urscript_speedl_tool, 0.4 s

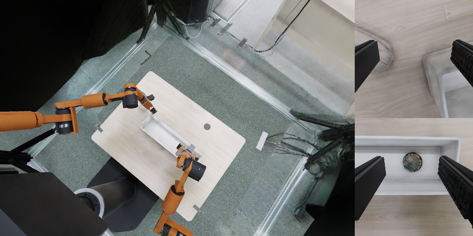R 61 1025 70, 14 97 17, 79 0 -62, 56. L -154 1094 340, 16 99 3, 61 -8 -79, 71. Camera 1202, 0 97 24, 100 0 0

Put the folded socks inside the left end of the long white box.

speedl(in_tool([0.000, 0.000, 0.000, 0.00, 0.00, 0.00]), a=5) # right
rq_move(59) # right
speedl(in_tool([-0.011, -0.069, 0.010, 0.26, 0.02, -1.02]), a=5) # left
rq_move(2) # left
